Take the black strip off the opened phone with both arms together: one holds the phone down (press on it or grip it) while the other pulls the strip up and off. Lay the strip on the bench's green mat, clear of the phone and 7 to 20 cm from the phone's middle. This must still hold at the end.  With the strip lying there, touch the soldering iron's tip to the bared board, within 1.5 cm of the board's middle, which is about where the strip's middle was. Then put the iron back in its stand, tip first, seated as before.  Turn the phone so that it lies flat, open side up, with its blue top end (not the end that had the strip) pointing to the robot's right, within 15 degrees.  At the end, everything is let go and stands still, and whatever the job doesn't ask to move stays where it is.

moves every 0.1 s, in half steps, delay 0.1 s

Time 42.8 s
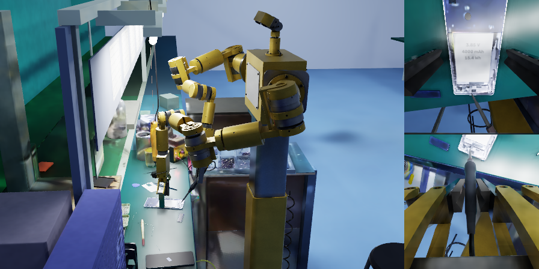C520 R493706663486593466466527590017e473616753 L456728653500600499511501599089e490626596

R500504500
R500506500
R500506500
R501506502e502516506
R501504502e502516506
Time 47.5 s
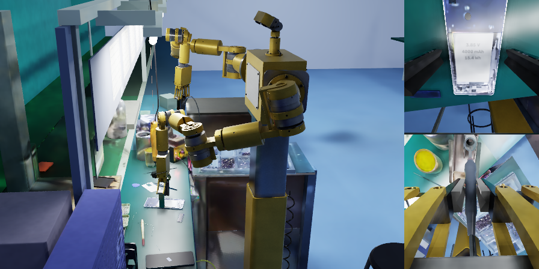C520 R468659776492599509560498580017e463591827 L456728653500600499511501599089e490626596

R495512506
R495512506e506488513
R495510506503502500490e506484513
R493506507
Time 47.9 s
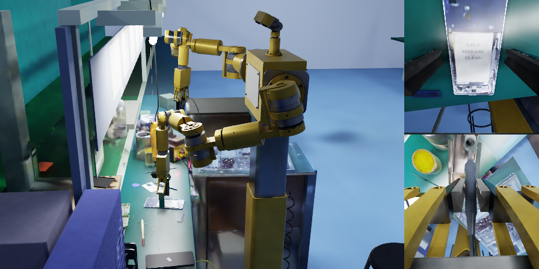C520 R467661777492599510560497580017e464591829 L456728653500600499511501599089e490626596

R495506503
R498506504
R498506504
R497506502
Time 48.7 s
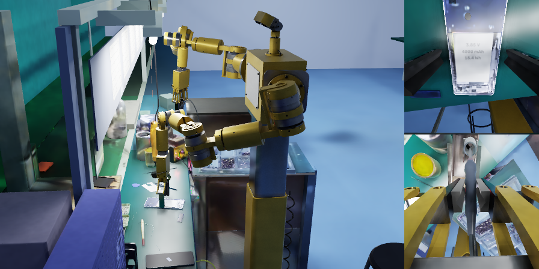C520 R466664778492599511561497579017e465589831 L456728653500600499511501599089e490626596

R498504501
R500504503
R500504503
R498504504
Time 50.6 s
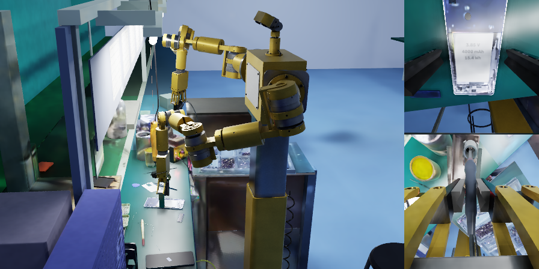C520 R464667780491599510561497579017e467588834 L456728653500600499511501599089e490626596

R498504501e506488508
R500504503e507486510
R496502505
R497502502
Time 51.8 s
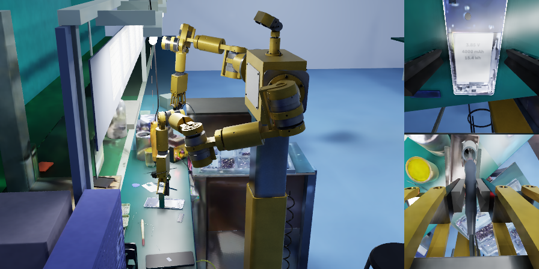C520 R463670781492599511561497579017e469586837 L456728653500600499511501599089e490626596

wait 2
R496504501
R492510503
R490514507
R488516511
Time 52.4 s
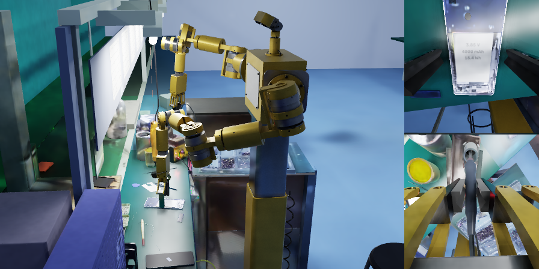C520 R461671781491599510561497579017e469586837 L456728653500600499511501599089e490626596

R491516511
R493514510
R494512509
R493510507e508492511
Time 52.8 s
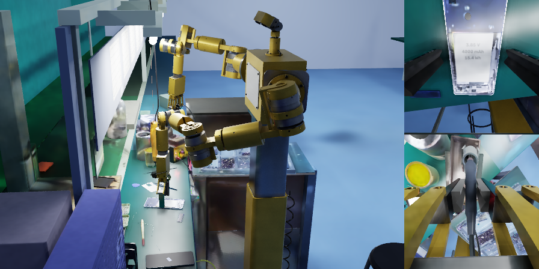C520 R459673783491599510561497579017e470588839 L456728653500600499511501599089e490626596

R495510506e507490510
R493508507
R495508506
R496510505
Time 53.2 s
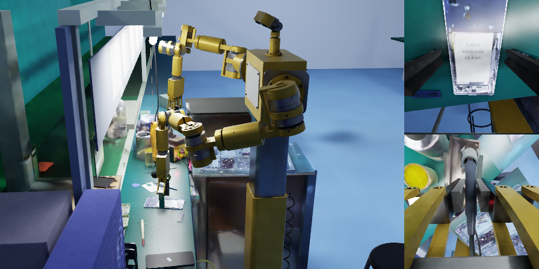C520 R458676785491599510561497579017e471587841 L456728653500600499511501599089e490626596

R496510505
R496508505
R497506502
R497506502
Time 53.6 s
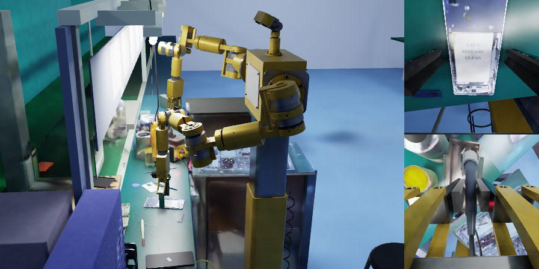C520 R457677785491599510561497579017e472588842 L456728653500600499511501599089e490626596

R500504503500500500524
R501502502500500500524e504490502
R500500500500500500519e504490502
hold
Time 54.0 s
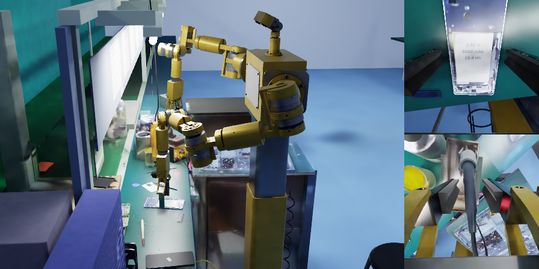C520 R457679786492599511561496579037e472588842 L456728653500600499511501599089e490626596

hold
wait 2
R502470496500500500511
R505440494500500500511
R500430490498500501517
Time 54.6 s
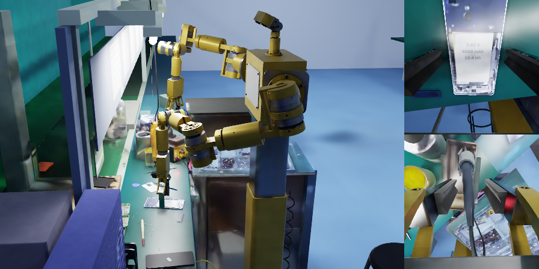C520 R458674786492599511561496579045e472586842 L456728653500600499511501599089e490626596

R500430490498500501512
R500460493498500501508
R497488495
hold
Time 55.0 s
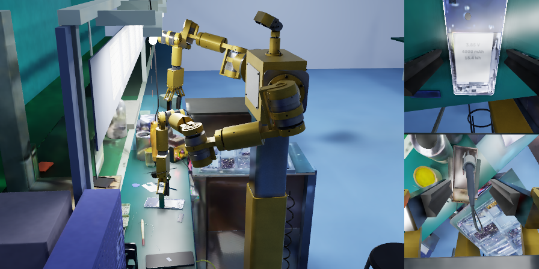C520 R458663785492599510561497579059e472581840 L456728653500600499511501599089e490626596

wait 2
L501510502
L501522502
L503516500500500500482
L502504499500500500483
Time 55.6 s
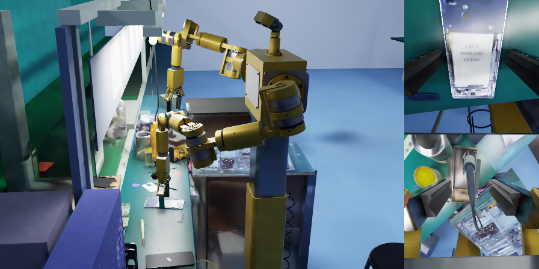C520 R458663785492599510561497579059e472581840 L456730653500600500511500599087e491627597

L500500500500500500487
L500500500500500500494
L500500500500500500494
L500500500500500500494
L500498500500512500504
L500496500500524500500
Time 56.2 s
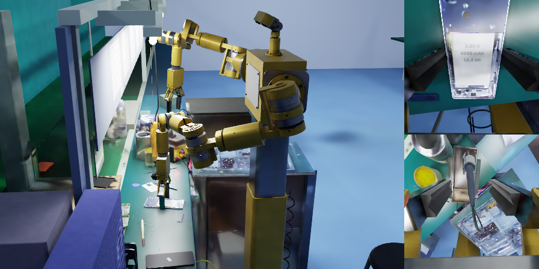C520 R458663785492599510561497579059e472581840 L457730653500600499513501599078e491627597

L500498500500540500500
L500498500501554502500
L499500498501570502500
L499500498498582501500
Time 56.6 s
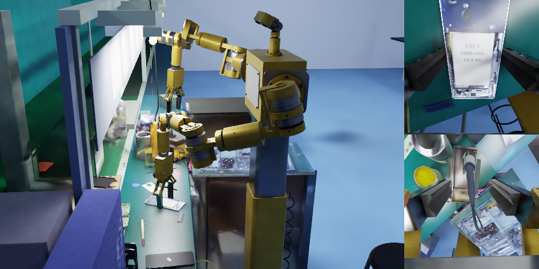C520 R458663785492599510561497579059e472581840 L457730654500600500548500587078e491626596

L499498498498586501500
L497498500500592500500
L497500500500588500500
L500500500500584500500
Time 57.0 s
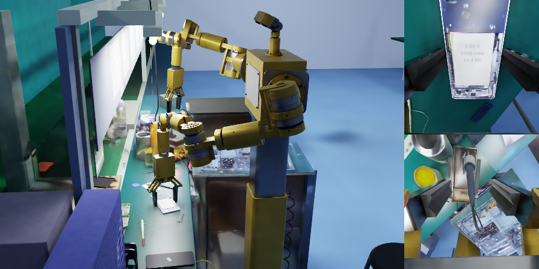C520 R458663785492599510561497579059e472581840 L457730654500600500594501535078e490625596

L499500498500572500500
L499500498500558500500
L500498500500530500500
hold
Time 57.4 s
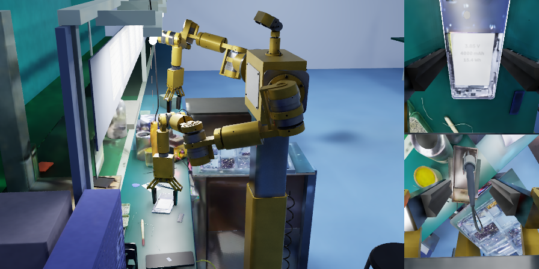C520 R458663785492599510561497579059e472581840 L457730654500600500599500485078e490624596

L500500500500500500514
L499500498500500500513
L499500498500500500511
hold
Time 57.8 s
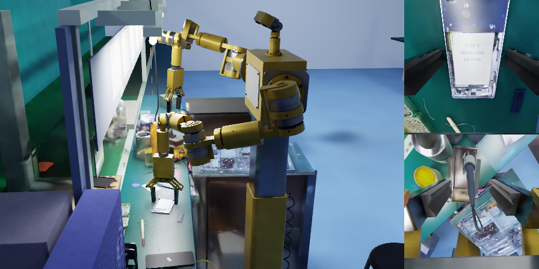C520 R458663785492599510561497579059e472581840 L457730653500600500599500484088e490624596

hold
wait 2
L500470500
L500440500
L494428502
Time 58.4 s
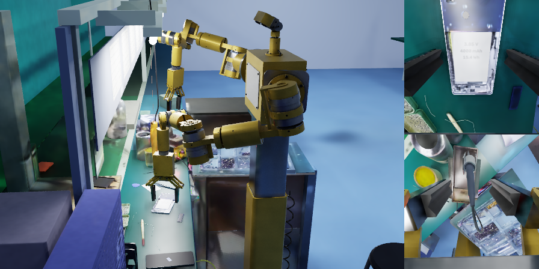C520 R458663785492599510561497579059e472581840 L457726653500600499599500484089e489622596

L494428502
L497458502
L497488502
hold
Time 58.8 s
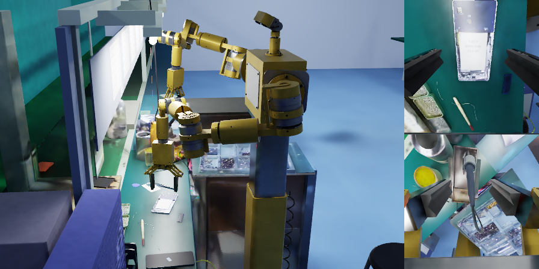C520 R458663785492599510561497579059e472581840 L457715654499600500599501484089e487616594

hold
hold
hold
hold
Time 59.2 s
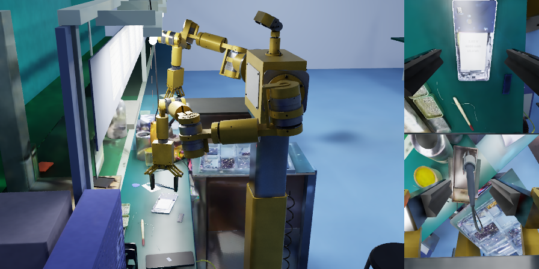C520 R458663785492599510561497579059e472581840 L457715654499600500599501484089e487616594

hold
hold
hold
hold
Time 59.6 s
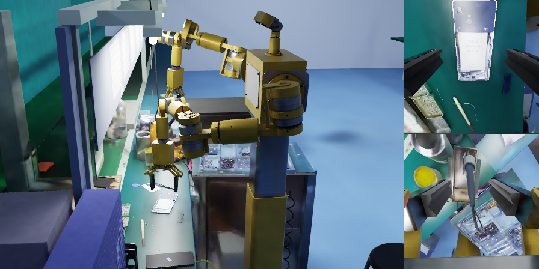C520 R458663785492599510561497579059e472581840 L457715654499600500599501484089e487616594

hold
hold
hold
hold
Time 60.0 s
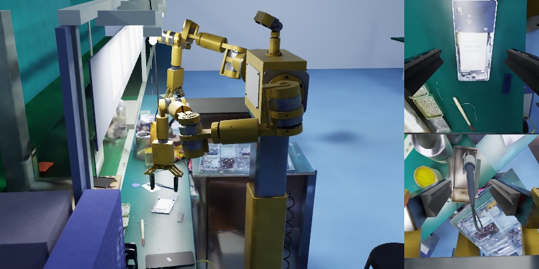C520 R458663785492599510561497579059e472581840 L457715654499600500599501484089e487616594

done
